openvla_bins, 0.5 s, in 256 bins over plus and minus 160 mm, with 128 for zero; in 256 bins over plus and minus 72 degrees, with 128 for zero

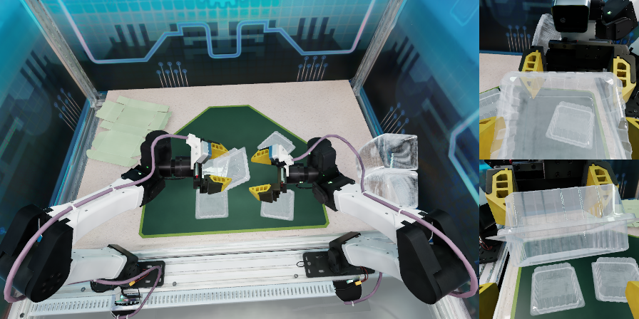R 41 41 723, -99 3 17, 7 -81 58, 92. L -36 19 701, 98 0 18, 10 81 -57, 82. Camera 824, 0 -53 -85

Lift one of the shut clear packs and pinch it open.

127 128 128 128 128 128 254 128 128 127 129 129 129 185
